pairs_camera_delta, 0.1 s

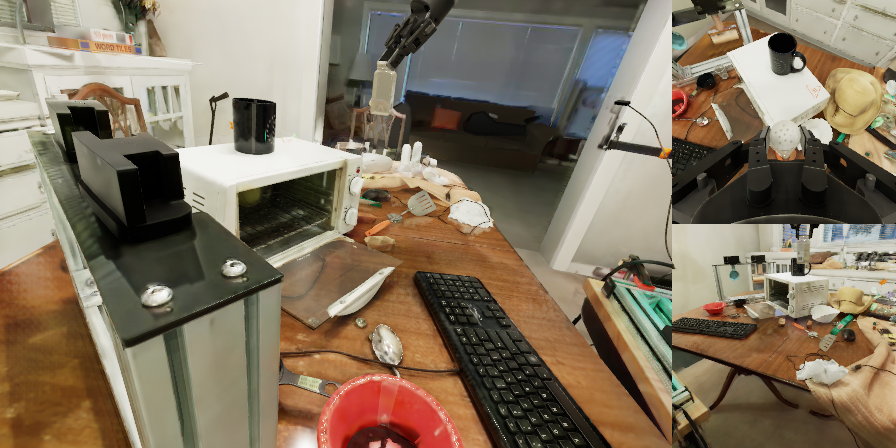R 112 -342 681, -61 77 18, -32 -45 83, 37. Camera 378, 11 -89 -44

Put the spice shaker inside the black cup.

position x=+9 y=-24 z=-20 rotation rx=-0.5 ry=+1.3 rz=+0.2 grip=-37
